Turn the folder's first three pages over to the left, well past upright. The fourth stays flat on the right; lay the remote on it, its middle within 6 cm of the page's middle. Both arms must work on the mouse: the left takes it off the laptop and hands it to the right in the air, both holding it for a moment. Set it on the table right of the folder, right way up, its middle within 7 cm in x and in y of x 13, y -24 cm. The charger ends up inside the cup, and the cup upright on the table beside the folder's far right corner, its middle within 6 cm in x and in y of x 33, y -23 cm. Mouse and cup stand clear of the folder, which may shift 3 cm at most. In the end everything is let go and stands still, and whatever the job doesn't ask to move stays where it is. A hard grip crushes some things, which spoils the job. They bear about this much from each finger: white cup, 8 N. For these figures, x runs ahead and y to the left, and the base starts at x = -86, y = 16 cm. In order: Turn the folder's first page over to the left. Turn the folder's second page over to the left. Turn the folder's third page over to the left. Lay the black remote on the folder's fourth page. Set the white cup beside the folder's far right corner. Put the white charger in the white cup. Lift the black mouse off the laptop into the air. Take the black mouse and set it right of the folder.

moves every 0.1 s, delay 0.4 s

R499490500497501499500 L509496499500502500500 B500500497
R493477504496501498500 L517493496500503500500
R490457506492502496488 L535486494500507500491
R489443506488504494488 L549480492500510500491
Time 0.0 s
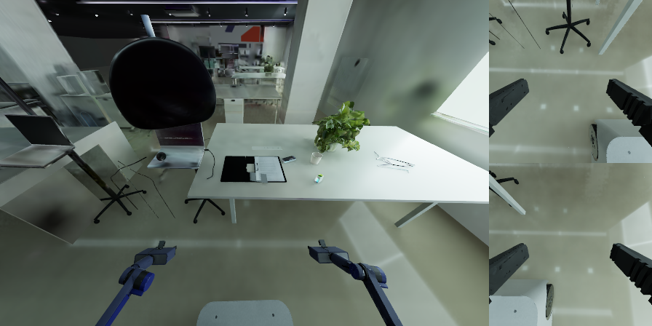C540 R603724325499582557600501501083e608651199 L387722325498580560600501502082e388650195 E500540

R488434509487505493484 L556477492500511499488
R487434508486504493488 L556477492500511499492
R487433509487504493484 L556477492501510499489
R487433509487504493488 L557477492501510500492
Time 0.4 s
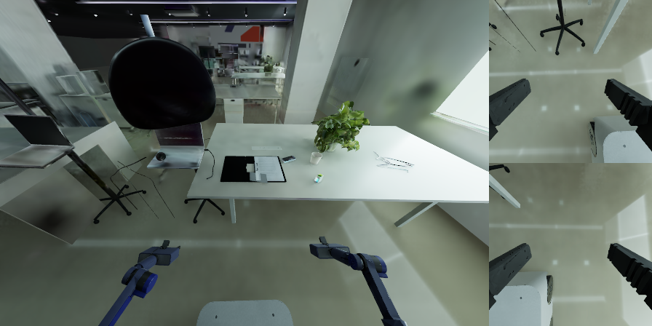C540 R602710325507589544600494497073e603651207 L401716325504580560600501492075e390649194 E500540

R487433508487504493485 L557477492500511500489
R487432508487504493489 L557476493500511499491
R488435508487504493485 L556476493501511499489
R489438508488504493489 L557476493501511499492
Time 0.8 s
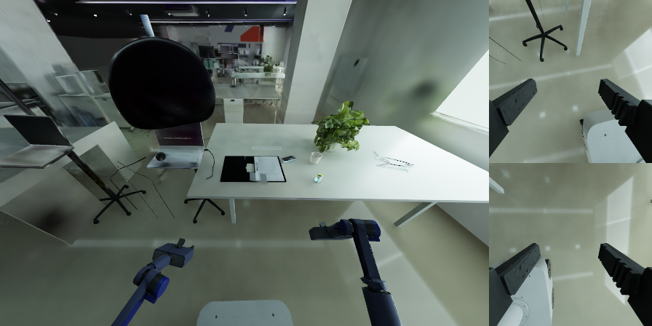C540 R598683327520595523598481493055e594650232 L426706322514579560597501476062e395650193 E500540

R491455506492503495491e477475541 L557477493500511500489
R493470505495501497494e473483522 L557476493500511500491
R494486502 L556476494501511499489
R496494502 L556476494501511499492
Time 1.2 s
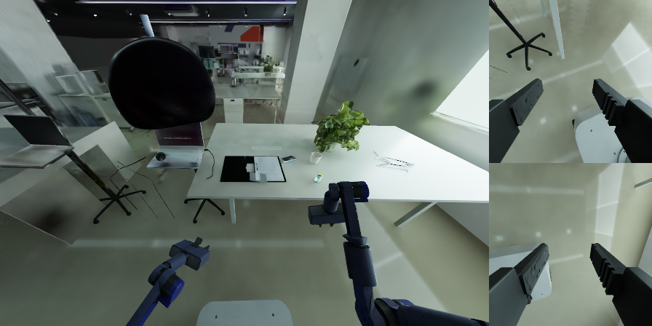C540 R595658328532595501595468492038e588642257 L451696319525578557591500460049e402650196 E500540

R497498501e479498496 L557476494501511500489
R497498501e473497495 L558475494501511499491
R495498501 L557475494500511499488
R497497501 L557475494500511500492
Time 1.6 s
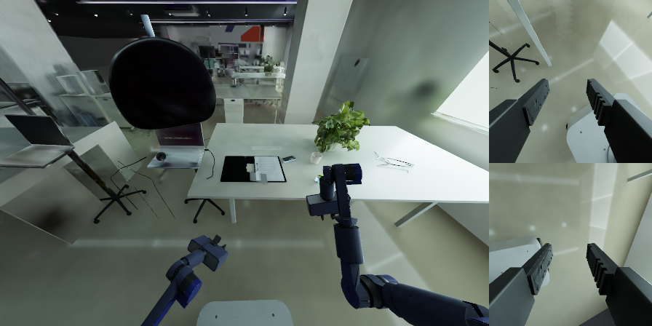C540 R594650330535594496593465493034e581636266 L476685317535577553583500445036e411650203 E500540

R499498500e474495495 L557475494501511500489
Re466494493 L557475494501510499492
R497500499 L557475494501510499490
R500500500 L558475494501511499492
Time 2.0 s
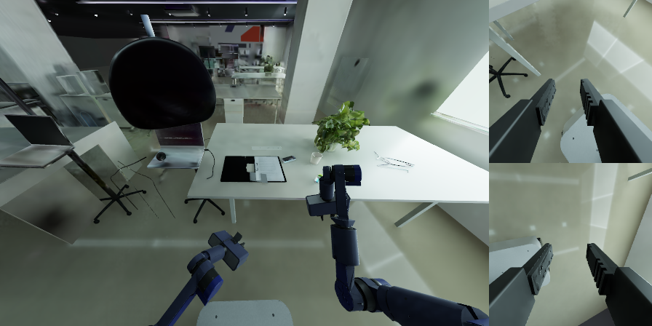C540 R593650329535594496594465493034e575635264 L501675315544576547573500431023e422648212 E500540

Re471492494 L555476494501511499493e521486535
Re465490493 L552477495501510500500e518485538
R499501499 L536484498501507500494
R501501499 L523488499500505500500
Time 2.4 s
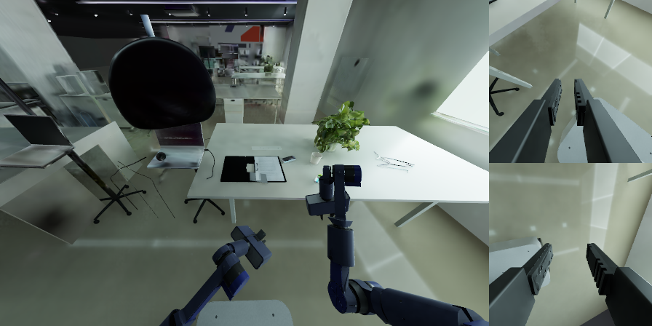C540 R593650330534594497594465493034e569634263 L526665313552575540561500421009e433644223 E500540

Re480493496 L509495499e501496513
Re480493496 Le496500508
hold
L498502501
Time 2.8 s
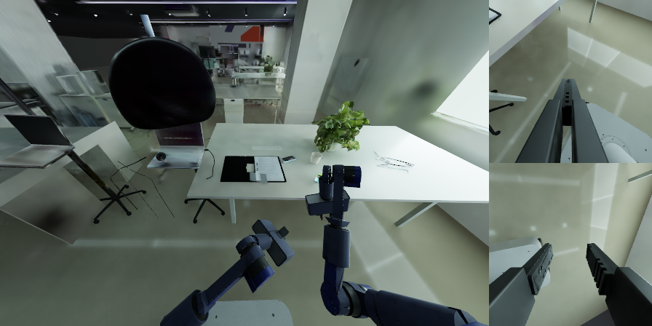C540 R592650330534594497594466493034e563632262 L542658311557575534551500414000e439639233 E500540

L498502500
L499501500
hold
hold
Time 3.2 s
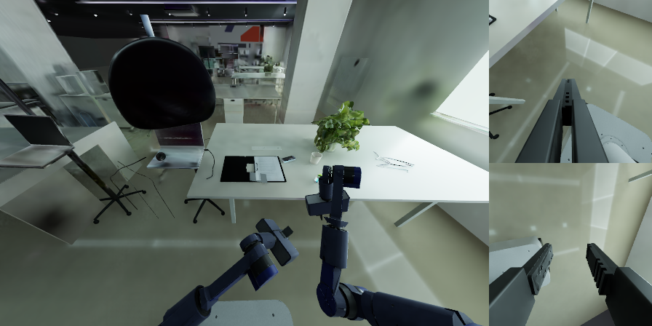C540 R593650330534594497594466493034e560631261 L544656311558574534550500414000e440638236 E500540

hold
B505500500
B510499501
B514499502
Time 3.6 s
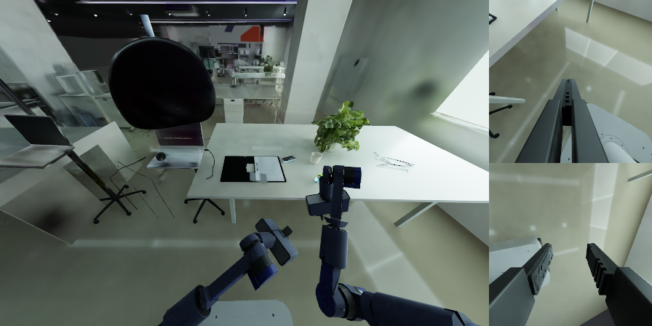C540 R593650330534594497594465493034e559631262 L544656311558574534550500414000e440638236 E500540

B518499502
B519499502
B519499502
B519499502
B519499502
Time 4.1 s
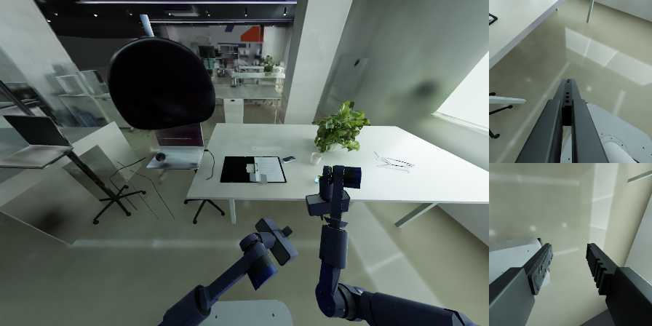C540 R593650331534594497594465493034e559631262 L544656312558574534550500414000e440638237 E500540

B519498502
B519498502
B519498502
B519498502
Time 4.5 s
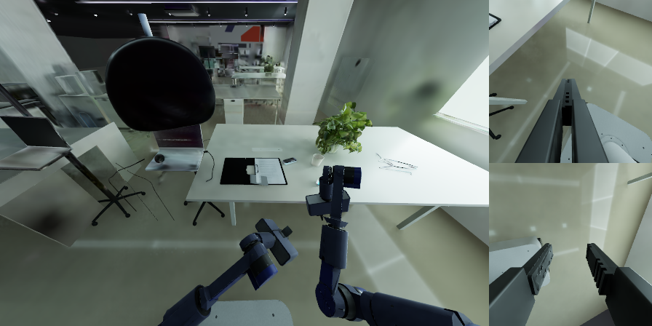C539 R592649333534594496594465493034e558630265 L543655314558574533550500413000e439637240 E500540

B519499502
B519499502
B519499502
B519498502
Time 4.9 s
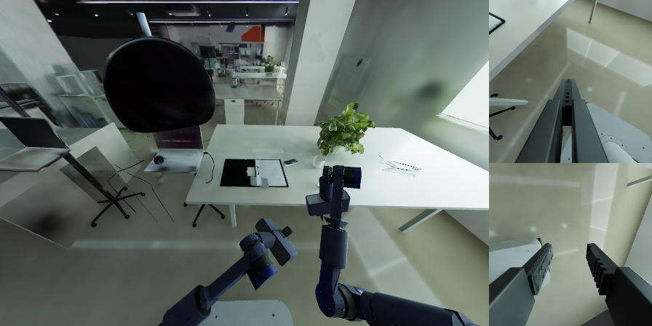C539 R596646331534594497594465494033e563626262 L547652312558574534551500414000e443633236 E500540

B519498502
B518498502
B519498502
B519499502
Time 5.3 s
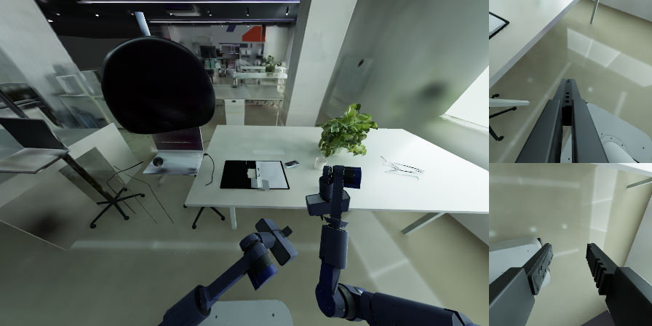C539 R592648333534594497594465495033e560629264 L544654313557574535552500415000e441636236 E500540

B519499502
B519499502
B519499502
B519498502
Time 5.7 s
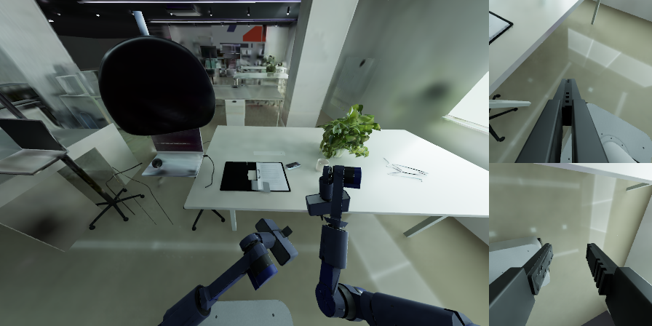C539 R597649331534594496594465493033e563630263 L548655313558574533550500414000e443637238 E500540

B519498502
B519498503
B519499503
B519499502
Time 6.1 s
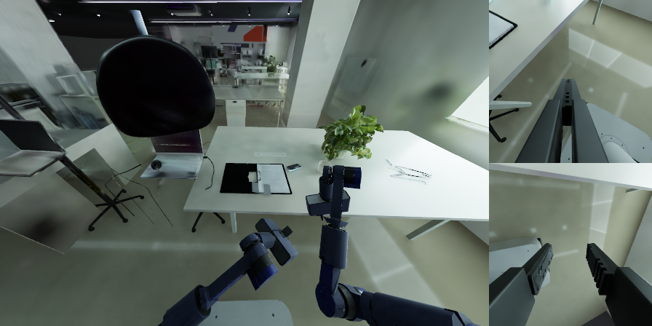C540 R595649334534594497594465494033e561630265 L546656315558574534551500414000e442637239 E500540

B519499502
B519499502
B519499502
B519498502
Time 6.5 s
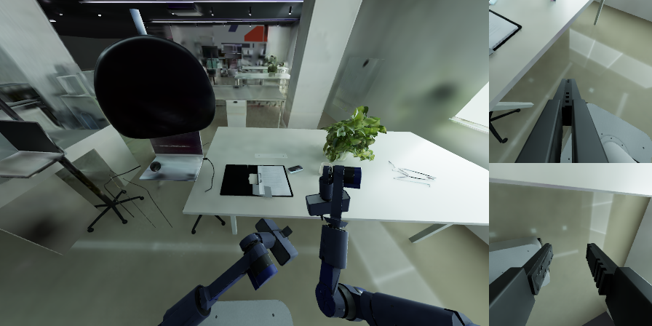C539 R592651336534594497594465494033e558632268 L543658317558574534551500414000e439639242 E500540

B519498502
B519498502
B518499502
B518499503
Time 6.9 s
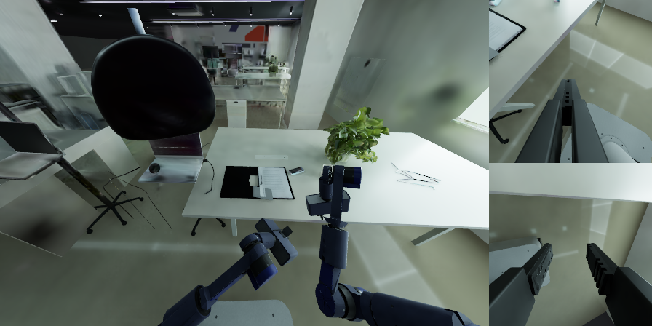C539 R592648332534594497594465494033e559629264 L543654314558574534551500414000e439636238 E500540

B518499502
B519499502
B519499502
B519499502
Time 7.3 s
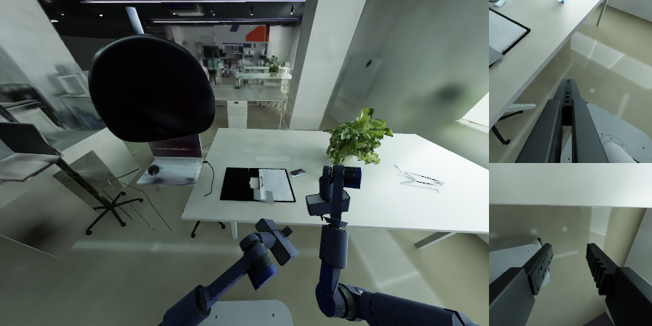C539 R595648330534594497594465494033e562629261 L546654311558574534551500414000e443636235 E500540

B519498502
B519498502
B519498503
B519499502
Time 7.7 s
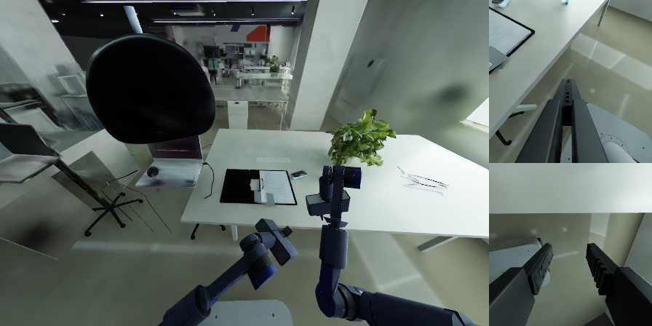C540 R595645330534594497594465494033e562625261 L547651311558574534551500414000e443633234 E500540

B519499502
B519499502
B519499502
B519499502
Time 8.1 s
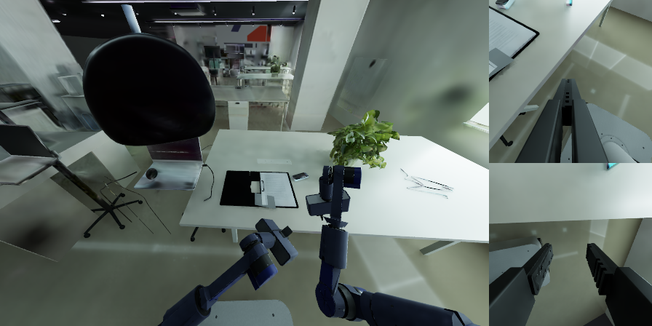C539 R596646334534594496594465493033e562627266 L547652316558574533550500414000e443634241 E500540

B519499503
B519499503
B519499502
B519499502
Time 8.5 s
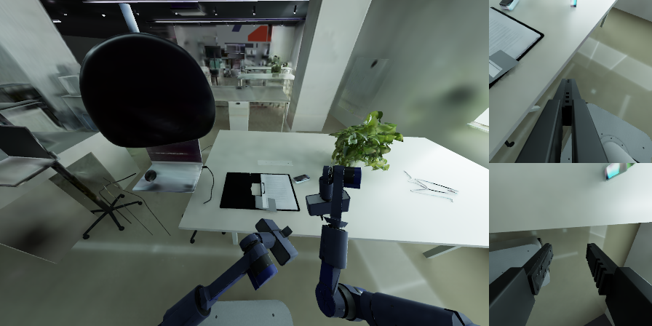C539 R595648333534594497594465494033e561628265 L546654314558574534551500414000e442636239 E500540

B519499502
B519499502
B519499502
B519499502
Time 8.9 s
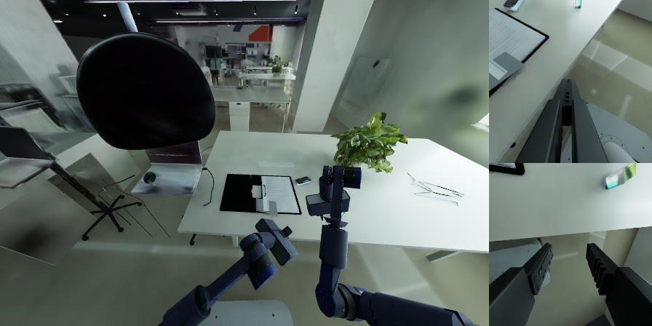C539 R597644333534594496594465493033e563624265 L548650315558574533550500413000e443631240 E500540

B519499502
B519499502
B519499502
B519499502
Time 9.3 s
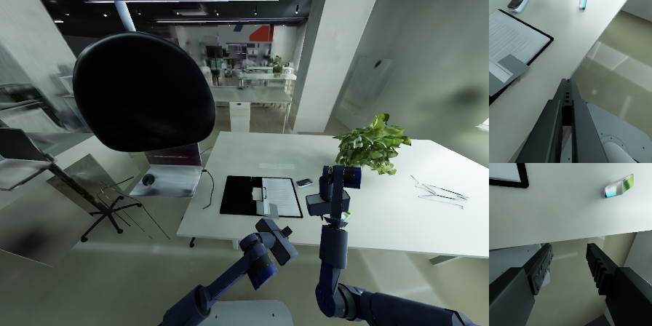C539 R595648337534594497594465494033e562629268 L546654318558574534551500414000e442636242 E500540

B519499503
B519499503
B519499502
B519499502
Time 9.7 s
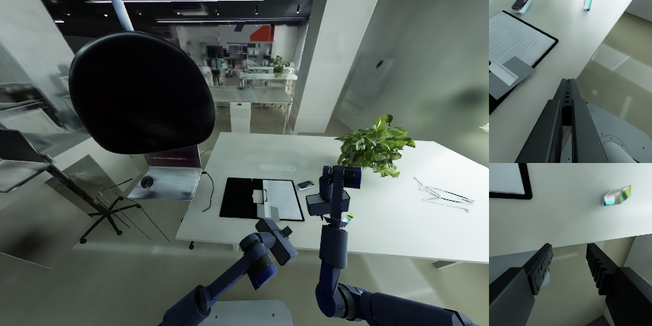C539 R592650326534594496594465493033e558631258 L543656308558574533550500413000e439638233 E500540

B519499502
B519500502
B519500502
B519500502
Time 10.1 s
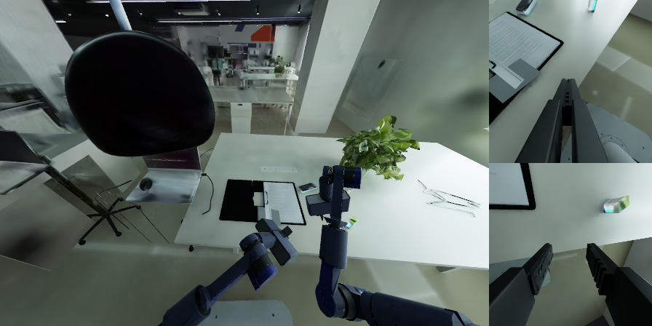C539 R595649335534594497594465494033e562630266 L546655316558574534551500414000e443637240 E500540

B519500502
B518500502
B518500502
B518500502
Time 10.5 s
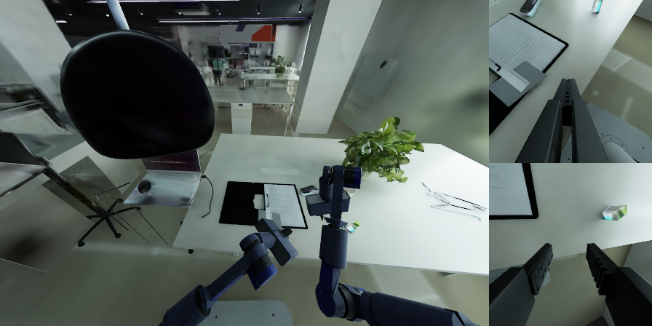C540 R593651336534594497594465494033e560632268 L544657318558574534551500414000e441639241 E500540

B519500502
B519500502
B519500502
B519500502
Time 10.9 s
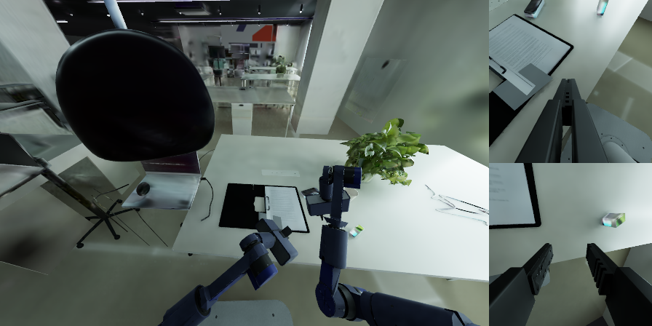C539 R594648334534594497594465493033e561629266 L546654315558574534551500414000e441636240 E500540

B519500502
B519500503
B519500503
B519500502
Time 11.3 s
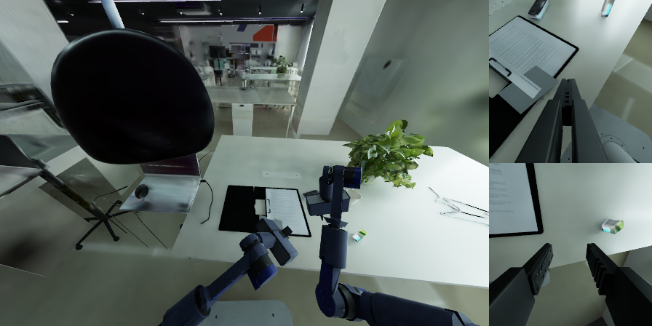C539 R596647333534594497594465494033e563628264 L548653314558574534551500414000e444635238 E500540

B514500502
B509500501
hold
hold
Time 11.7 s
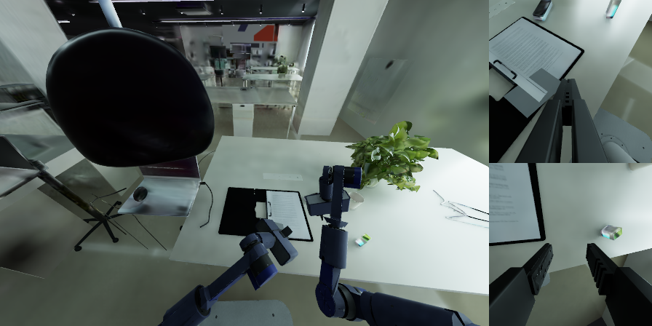C539 R594649330534594496594465492033e559629262 L545655312558574533549500413000e440636238 E500540

hold
hold
Re513505502
Re527510505
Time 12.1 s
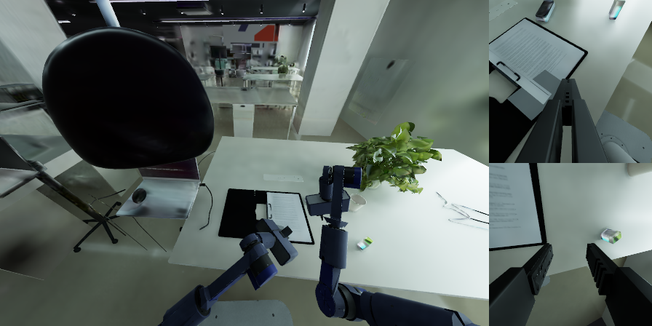C539 R595649333534594497594465494033e563630264 L546655314558574534551500414000e443637238 E500540

Re534510506
Re536509507
hold
hold
hold
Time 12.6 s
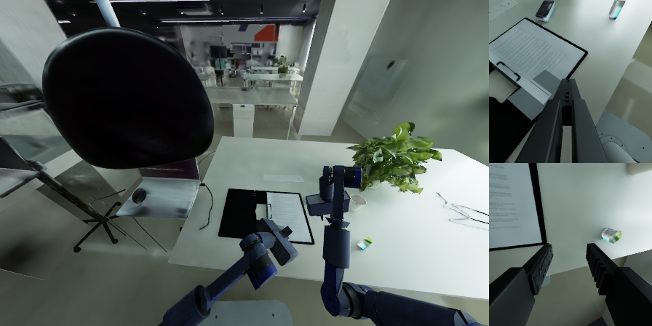C539 R595649332534594497594465493033e568632265 L546655314558574534551500414000e443637238 E500540

hold
hold
hold
hold
